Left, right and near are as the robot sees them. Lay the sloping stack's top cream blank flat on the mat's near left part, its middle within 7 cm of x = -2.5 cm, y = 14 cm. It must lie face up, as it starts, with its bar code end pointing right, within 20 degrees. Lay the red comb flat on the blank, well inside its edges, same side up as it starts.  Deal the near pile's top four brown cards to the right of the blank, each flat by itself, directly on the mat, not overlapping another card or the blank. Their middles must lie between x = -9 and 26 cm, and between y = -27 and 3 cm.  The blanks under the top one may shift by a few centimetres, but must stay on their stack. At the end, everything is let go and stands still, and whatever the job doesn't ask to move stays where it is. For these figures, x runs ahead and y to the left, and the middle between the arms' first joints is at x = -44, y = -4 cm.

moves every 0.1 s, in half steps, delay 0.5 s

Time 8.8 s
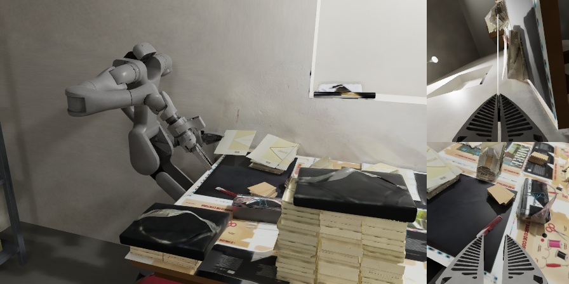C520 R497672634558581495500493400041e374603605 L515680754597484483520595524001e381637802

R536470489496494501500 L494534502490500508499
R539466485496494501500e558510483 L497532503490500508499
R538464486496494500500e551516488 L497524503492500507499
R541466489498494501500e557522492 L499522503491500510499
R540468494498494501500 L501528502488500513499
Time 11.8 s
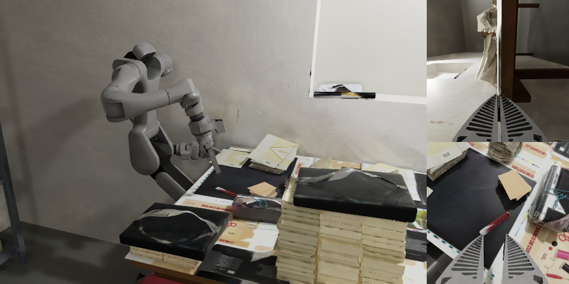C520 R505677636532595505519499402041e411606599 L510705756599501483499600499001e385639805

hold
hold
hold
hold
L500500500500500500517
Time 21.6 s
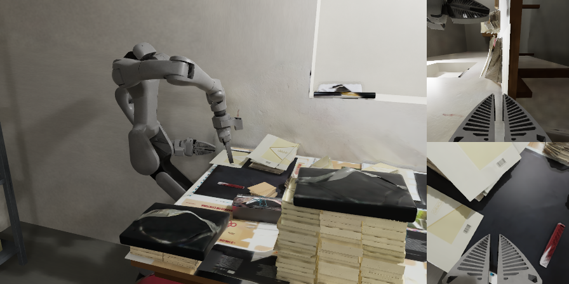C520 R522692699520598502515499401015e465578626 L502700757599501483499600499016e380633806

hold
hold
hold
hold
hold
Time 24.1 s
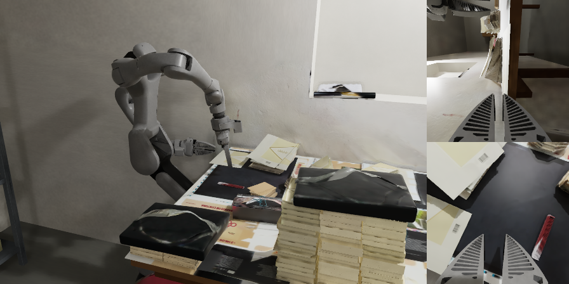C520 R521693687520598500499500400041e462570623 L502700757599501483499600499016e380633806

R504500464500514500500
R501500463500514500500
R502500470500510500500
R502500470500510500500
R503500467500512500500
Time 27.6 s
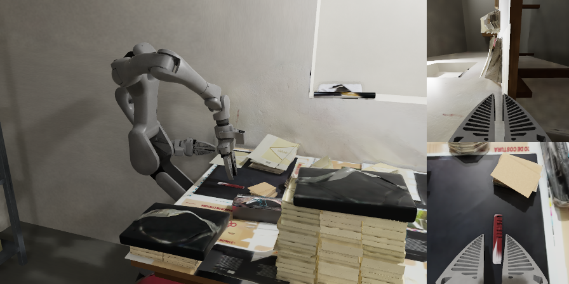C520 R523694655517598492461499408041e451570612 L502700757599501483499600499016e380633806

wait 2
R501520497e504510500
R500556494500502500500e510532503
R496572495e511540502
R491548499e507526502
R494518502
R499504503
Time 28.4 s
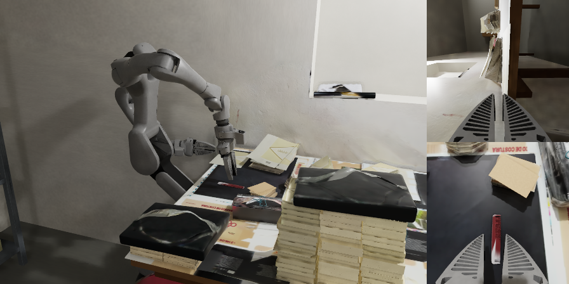C520 R523694654517598491460499408041e451570612 L502700757599501483499600499016e380633806

R499504503
R499504503
R498504501
hold
hold
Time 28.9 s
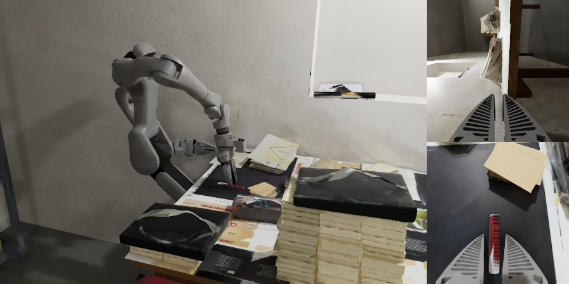C520 R522703653517598491459499409041e452575612 L502700757599501483499600499016e380633806

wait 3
R500500500500500500474
R500500500500500500474
R500500500500500500486
R500500500500500500495
R500500500500500500495
R500500500500500500495
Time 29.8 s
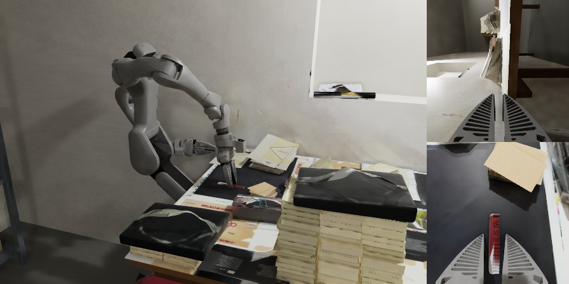C520 R522704653517598491459499409035e452575612 L502700757599501483499600499016e380633806

R497490503500500500505
R492478507
R494468507
R496464508
R498466507
R502476506
R505486502
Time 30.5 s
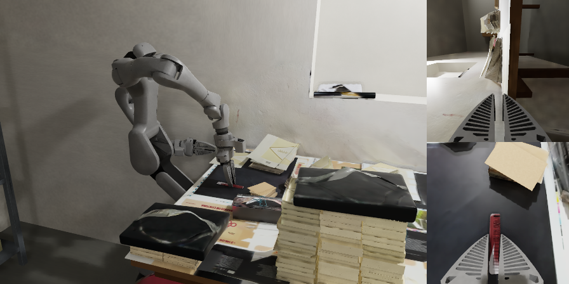C520 R521703654517598491460499408021e452575612 L502700757599501483499600499016e380633806

R507492502
R506492500
R506492500
R504494500
hold
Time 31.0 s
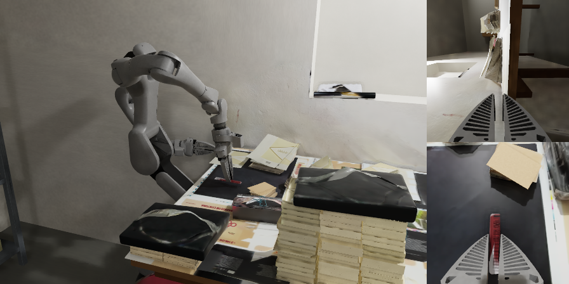C520 R519698655516598491460498408021e451571612 L502700757599501483499600499016e380633806

hold
hold
hold
R507496530500488500500e512500510
R517490609500458500500e547504540
R510488701500422500500e582510578
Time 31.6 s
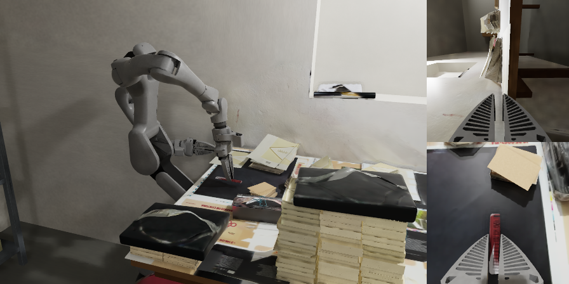C520 R520697655517598491459499409021e452571613 L502700757599501483499600499016e380633806

R480492751499404503500e595520606
R451496738500408504500e583524608
R448504664500436504500e553522581
R465510573499470503500e523514538
R484508519499492503500
R492506503
R494506502
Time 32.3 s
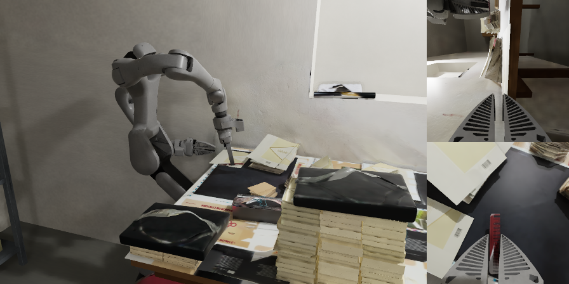C520 R523692694521598501510499400021e464572626 L502700757599501483499600499016e380633806

R492506501
R492504501
R494504502
R498502501
hold
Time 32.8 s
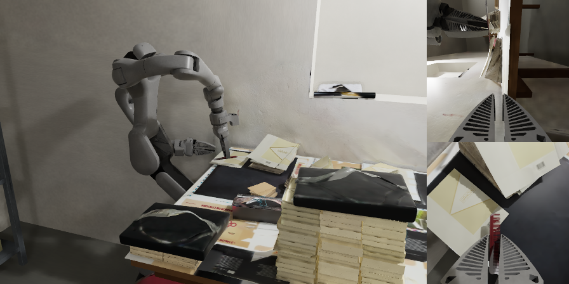C520 R518692709519598505529499404021e470574635 L502700757599501483499600499016e380633806

hold
hold
R504504505e503502508
R514514520500498500500e514508527
R525526544498494501500e525514555
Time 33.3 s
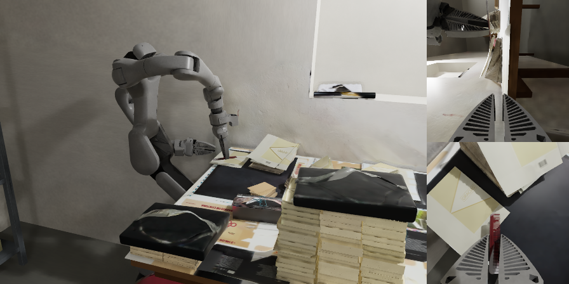C520 R518693709518598505529499404021e471575636 L502700757599501483499600499016e380633806

R531536565496492501500e532522580
R529540583499490503500e531526595
R524538594501490502500e525528597
R517530592500490500500e517528592
R509524582500492500500e509524578
R501516555500494500500e504516552
R498510522e501508521
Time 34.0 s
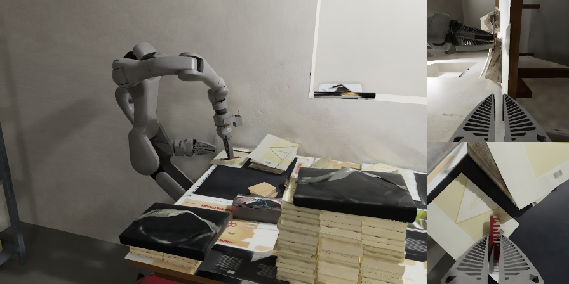C520 R524697719519598505533498406021e475578646 L502700757599501483499600499016e380633806

R497506503
R499504498
R499502498
R499502496
R499502496
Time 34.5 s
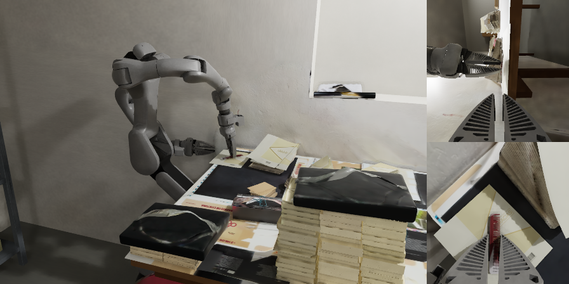C520 R528702738518598506539499408021e478583664 L502700757599501483499600499016e380633806

R500502496
hold
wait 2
R502500499500500500540
R502498499500500500540
R500486500500498500540
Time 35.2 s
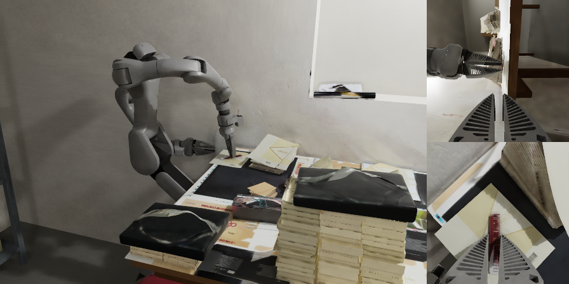C520 R527702738518598506539499408021e478583665 L502700757599501483499600499016e380633806

R500474500500496500540e499508485
R501466504502496499540e499506485
R497472499501498502534
R496470501501496502518
R501464504500496500508
R501468504
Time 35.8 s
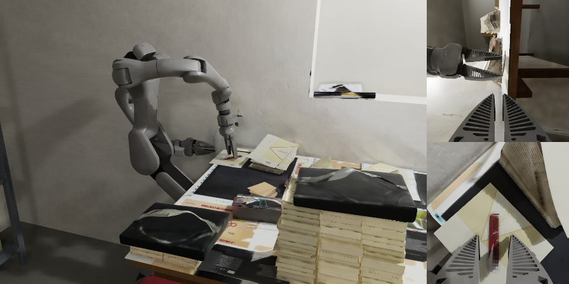C520 R528701737518598506540498408072e478583664 L502700757599501483499600499016e380633806

R501468504502490499500
R501466504502482499500
R503464503500480500500
R503472503500486500500
R503476503499480498500e499502498
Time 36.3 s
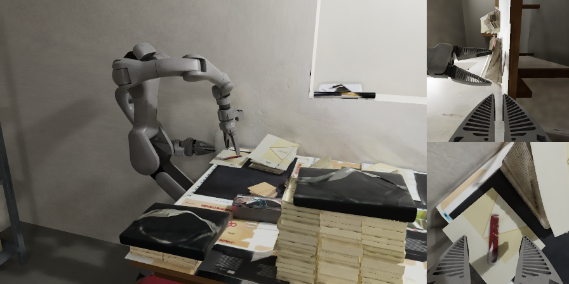C520 R527694737517598507542499409112e478581662 L502700757599501483499600499016e380633806

R502476506501472497500e501506497
R495486504501468502500
R494490502501468502500
R495494504501480502500
R493498505501494502500
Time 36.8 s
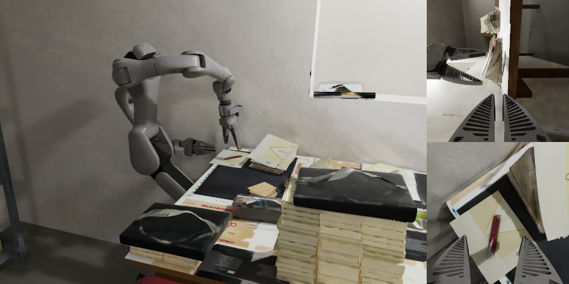C520 R528688737517598509555499416112e478578662 L502700757599501483499600499016e380633806

R498498505
R498498507
R496498508
R496498508
R498498505
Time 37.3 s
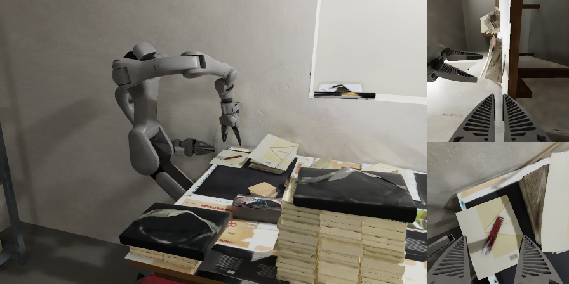C520 R528685737514598512572498430112e478578662 L502700757599501483499600499016e380633806

hold
hold
hold
hold
hold
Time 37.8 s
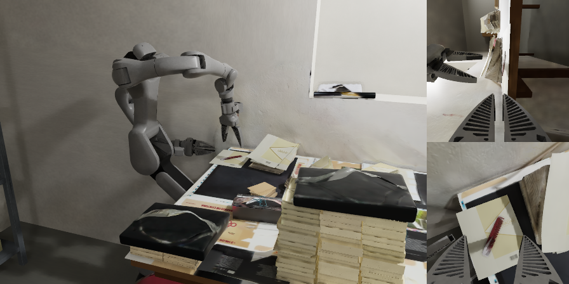C520 R528685738514598513572499430112e478578662 L502700757599501483499600499016e380633806

R503500497e499498498
R508498488499494498500e499490492
R519496476498486494500e496478484
R526494456497480491500e495464476
R529488447495476491500e491454471
R526482437493474492500e489448470
R519478429492472495500e486444469
R509476420491470499500e484442468
R500474415487470500500e483444470
R492474415486474503500e482448475
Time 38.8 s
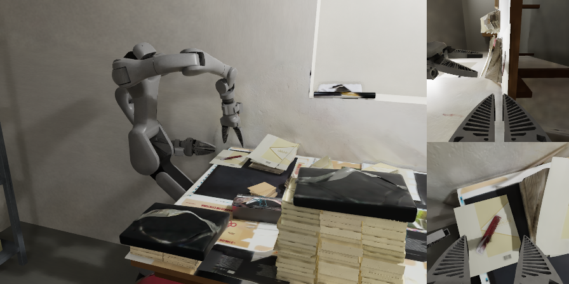C520 R529685733515598513579496439112e477574659 L502700757599501483499600499016e380633806

R488476421487478505500e482456481
R491480435489482504500e486466484
R495486459492490503500e490478491
R499492481e494488496
R504496492
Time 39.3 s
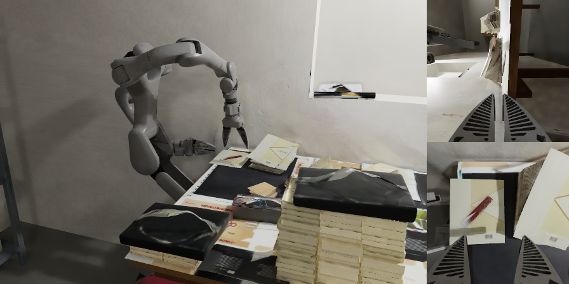C520 R530681715512599509592492461112e474563652 L502700757599501483499600499016e380633806

R504498494
R504498494
R504498494
R503498497
hold
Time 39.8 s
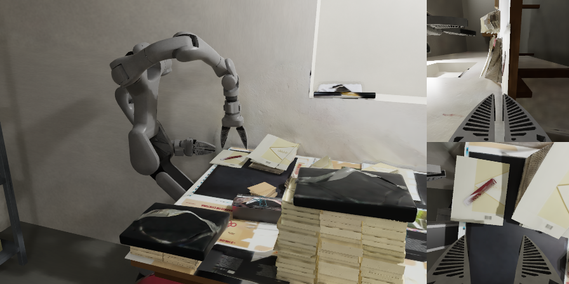C520 R527678705508600503596493471112e472557650 L502700757599501483499600499016e380633806

hold
hold
R508500499501498497500e499500498
R530500495502496493500e500502494
R559502487504492488500e498504490
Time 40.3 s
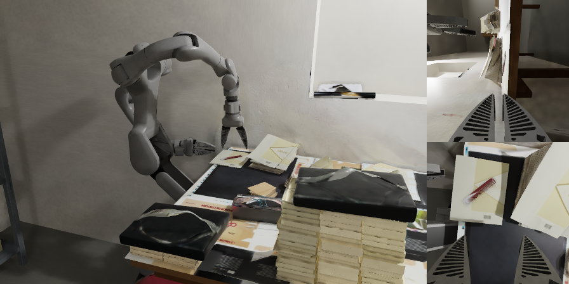C520 R528678705509600503596492472112e472556650 L502700757599501483499600499016e380633806

R582502478505488485500e499508485
R596500471505482483500e498510482
R601500461502476482500e496512478
R593504446499470481500e495514474
R579506432494466485500e493514470
R559512418490462491500e493514470
R537518405483458495500e491514471
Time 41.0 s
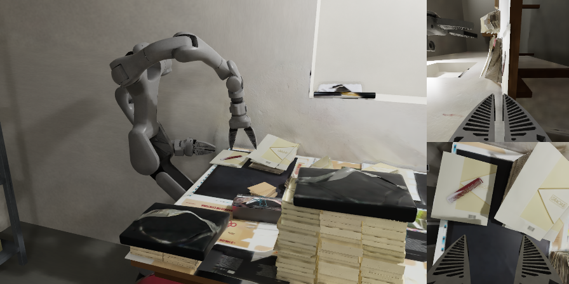C520 R541678700518598506596484479112e471557647 L502700757599501483499600499016e380633806

R511524391479456501500e491514471
R488528381477458508500e490512472
R470530373475460513500e490512474
R457528373474464516500e491512476
R451526379475470518500e492510477
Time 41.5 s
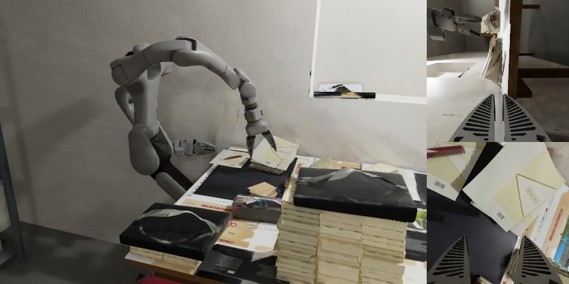C520 R561679682528596506595471510112e470559641 L502700757599501483499600499016e380633806

R452520392478476517500e494508483
R459514419484482514500e495506487
R474510452491490510500e497504492
R489506483e499504496
R496506500
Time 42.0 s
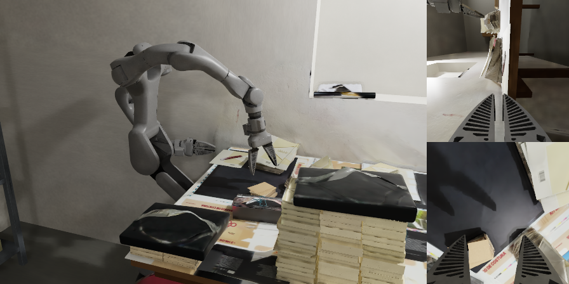C520 R556685649519598492587487548112e467561634 L502700757599501483499600499016e380633806

R498506505
R500504504
R500504504
R500504504
R500504506
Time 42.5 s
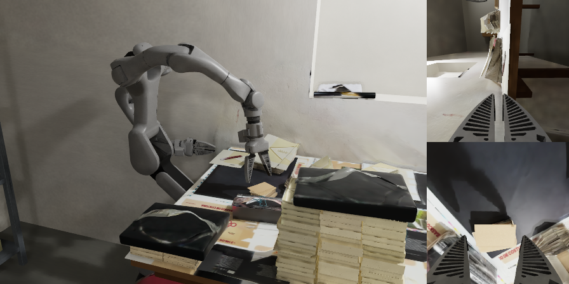C520 R549687634512598483582500558112e466562632 L502700757599501483499600499016e380633806

R501502504
hold
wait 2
R501516502e503508501
R501550502e508528504
R499560503e510534503
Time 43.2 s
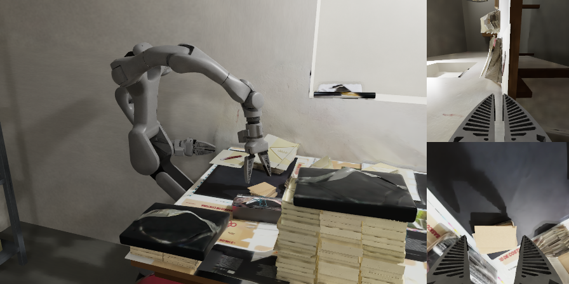C520 R548688634512598484581500558112e466563632 L502700757599501483499600499016e380633806

R493538498e504520500
R496514495
R499502496
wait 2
R500500496
R500500496
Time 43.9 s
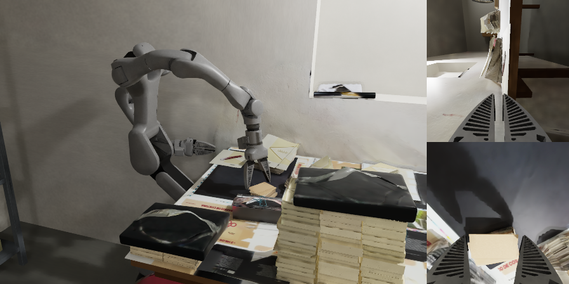C520 R548696635512598484581499558112e468568633 L502700757599501483499600499016e380633806

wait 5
R500500500500500500495
R500500500500500500495
R500500500500500500495
R500500500500500500495
R500500500500500500495
R500500500500500500495
R500500500500500500495
R500500500500500500495
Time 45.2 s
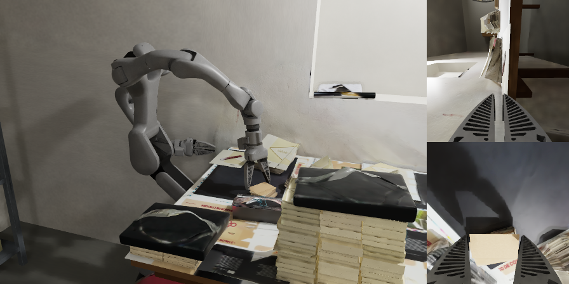C520 R548696635512598484581500558107e468568632 L502700757599501483499600499016e380633806

R500500500500500500495
R500500500500500500495
R500500500500500500495
R500500500500500500495
R500488500500500500509
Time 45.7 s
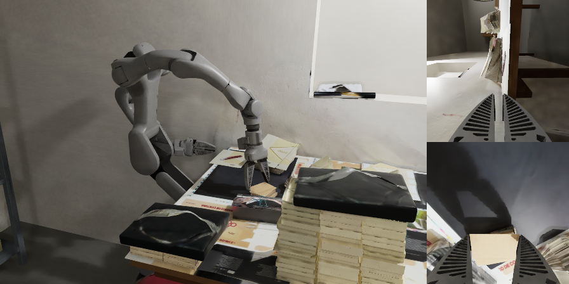C520 R548696635512598484581500558099e468568632 L502700757599501483499600499016e380633806

R500476500
R500474500
R500486504
R498494507
R498496507
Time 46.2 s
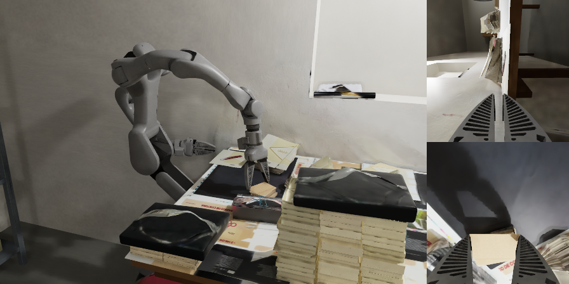C520 R548696635512598484581500558097e468568632 L502700757599501483499600499016e380633806

R498496505
R498498507
R498498507
R498498505
R500498504
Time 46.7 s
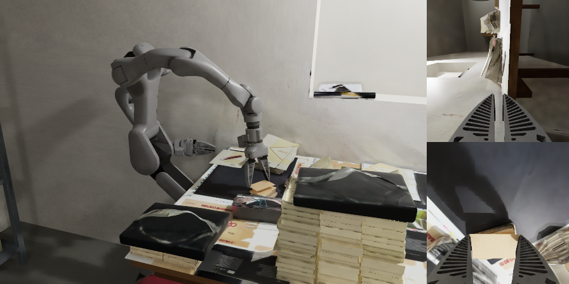C520 R549693634512598483582500558097e467566632 L502700757599501483499600499016e380633806

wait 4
R489500504500496500500
R477498508500490500500
R474496503499488498500
R473496497497490499500
R481496494497492499500
R482496496497492499500e485488482
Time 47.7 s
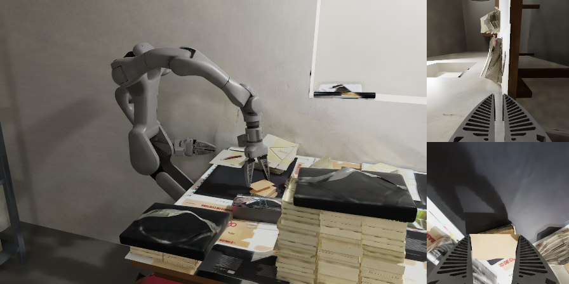C520 R548693635512598484581500558097e467565632 L502700757599501483499600499016e380633806

R478498498497490499500e482486481
R474498503499490498500
R475498503499490498500
R482498496499492498500
R482498496499492498500
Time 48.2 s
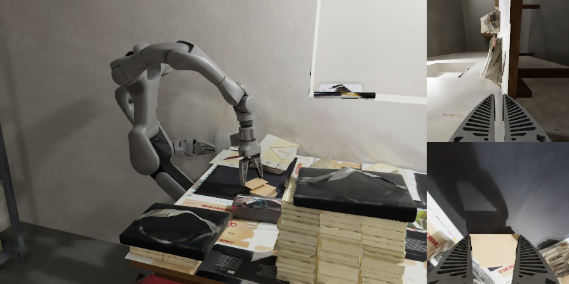C520 R541692638513598485575499566097e464559631 L502700757599501483499600499016e380633806

R476498498497490499500
R474500499497490499500e483490483
R475500501497490499500e482494481
R482498502500492500500
R482498502500492500500
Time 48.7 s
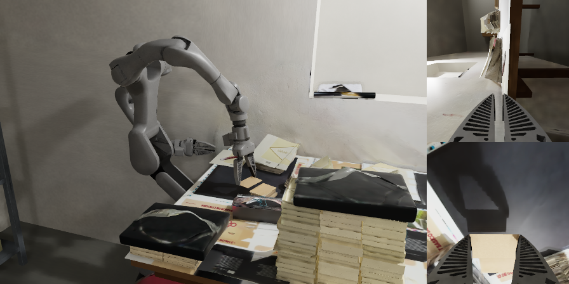C520 R536692640515598487570499572097e461555628 L502700757599501483499600499016e380633806

R479500506499488498500
R472504504499488498500
R473504502499488498500
R480502499500492500500e486500484
R481502501498492501500e487504481
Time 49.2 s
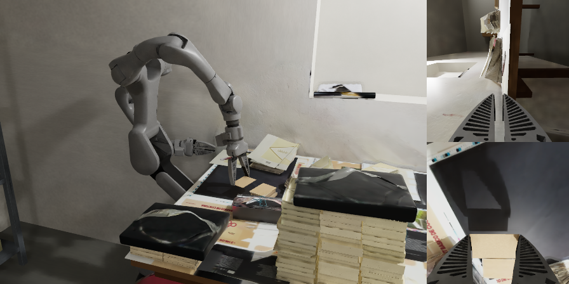C520 R529692642516598488563499578097e457552625 L502700757599501483499600499016e380633806

R479506506500490500500
R470510507500488500500
R474508503499488498500
R481504501499492498500
R481506501499492498500
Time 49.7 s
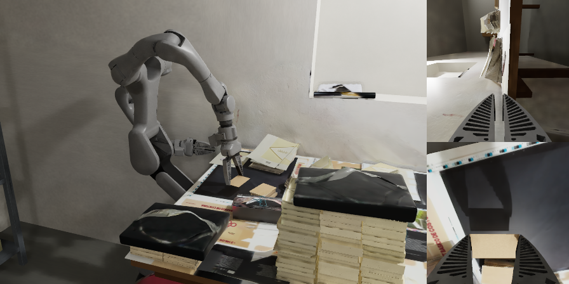C520 R523692643517598489555499583097e454549623 L502700757599501483499600499016e380633806

R479508501499490498500e487506483
R475510503499490498500e484510480
R477510506500490500500
R479510506500492500500
R480510503500494500500
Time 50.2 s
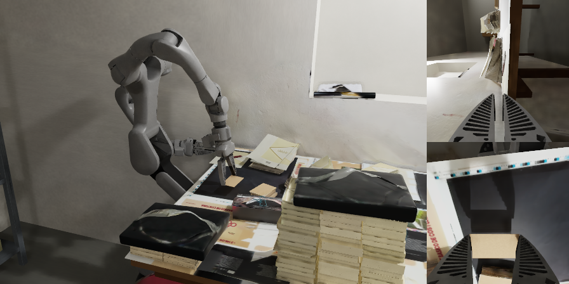C520 R516694646518598492547499588097e452549621 L502700757599501483499600499016e380633806

R481510501499494498500
R484510502e489514483
R484510502500496500500e489518481
R485512506
R483512506500496500500
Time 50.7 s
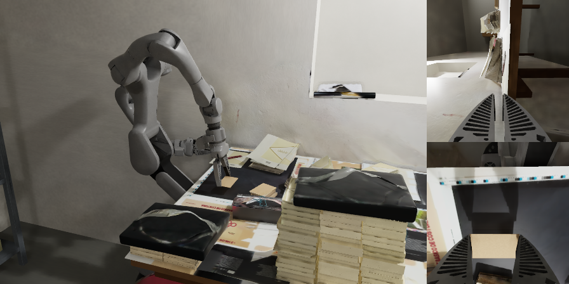C520 R511696648519598493539499592097e449549618 L502700757599501483499600499016e380633806

R486510503
R489512500
R491514499e495520487
R491516499e494524483
R492514503
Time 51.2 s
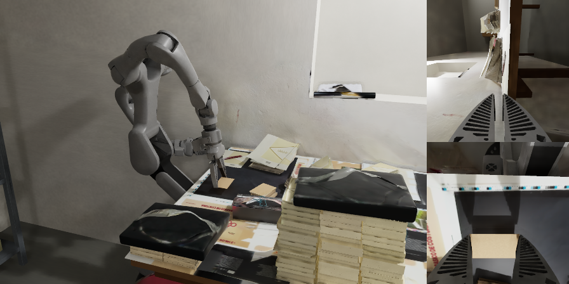C520 R507698649520598494536499593097e447551616 L502700757599501483499600499016e380633806

R492512503
R492512503
R494512500
R494512500e496520489
R491512499e495522487
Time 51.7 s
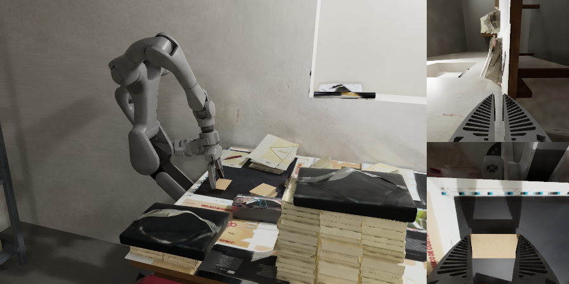C520 R504700649520598494535499594097e446553614 L502700757599501483499600499016e380633806

R491514503
R492512503500498500500
R494512502
R494510500
R496508500e497514492
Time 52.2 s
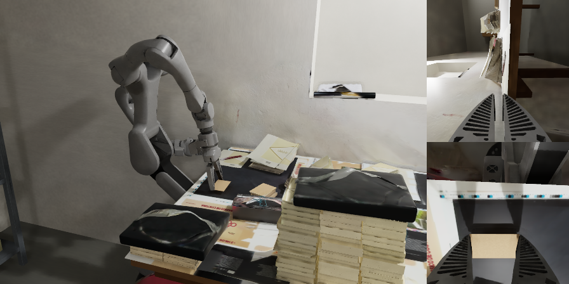C520 R503702650520598493535499594097e446555613 L502700757599501483499600499016e380633806

R497506499e495512493
R498506501
R498504501
R498504501
hold
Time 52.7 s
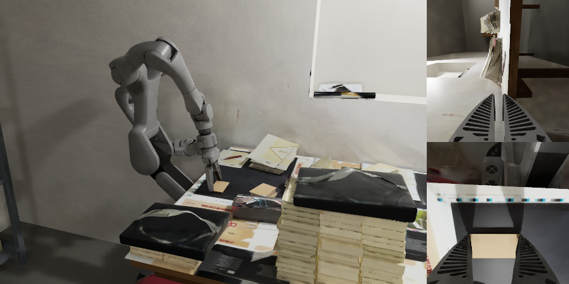C520 R502703650520598494534499594097e446557612 L502700757599501483499600499016e380633806

hold
hold
hold
hold
R500498500500500500516
R500498500500500500516
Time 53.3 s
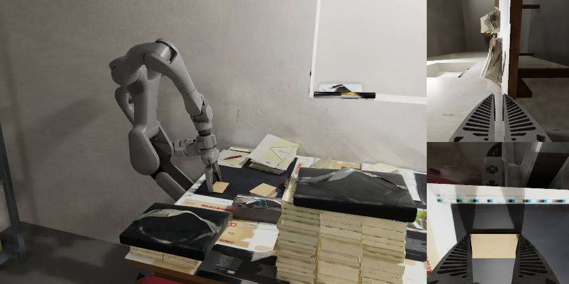C520 R501704650520598494534499594097e445559611 L502700757599501483499600499016e380633806

R500486500500500500511
R500474500
R502466499
R502470499
R502482499e488500492
R500492500e491506493
hold
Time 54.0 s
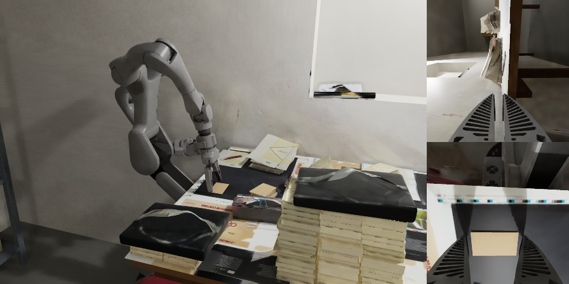C520 R501703650520598494534499594111e445558611 L502700757599501483499600499016e380633806

R497500503
R497500503
hold
hold
hold
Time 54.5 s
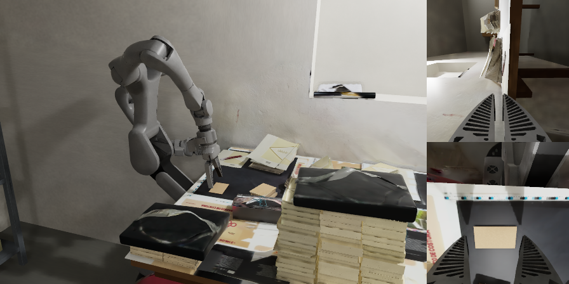C520 R502698650520598494534499594111e443556610 L502700757599501483499600499016e380633806

hold
R508500497e503502501
R527500488497502499500e510508503
R554496474495506498500e517518505
R576494463492510496500e524526508
R593492457492512496500e531534510
R603490455494514496500e535540513
R607488454494516496500e536546517
R603486455497518497500e537550518
R595484456499520498500e535554519
